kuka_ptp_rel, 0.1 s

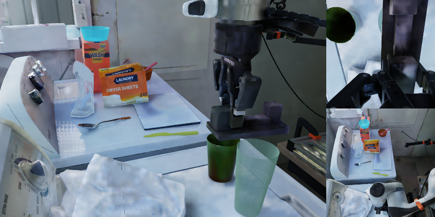R joints 4 -2 3 -115 0 113 13, 542 65 223, -1 0 -100, 13 99 0, 36. Camera 817 486 445, -30 -87 -39, -94 33 0

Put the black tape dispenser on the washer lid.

PTP_REL {A1 1.21, A2 2.12, A3 1.01, A4 0.77, A5 -0.40, A6 1.36, A7 1.07}
GRIP(0.2)
